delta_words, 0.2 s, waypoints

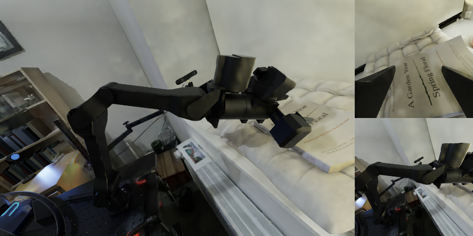R 205 227 312, 88 45 14, -2 33 -94, 79. Camera 411, -17 42 89, 92 38 0

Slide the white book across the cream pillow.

R right 26 down 5 away 2 tipnear 5 ccw 4 open 1
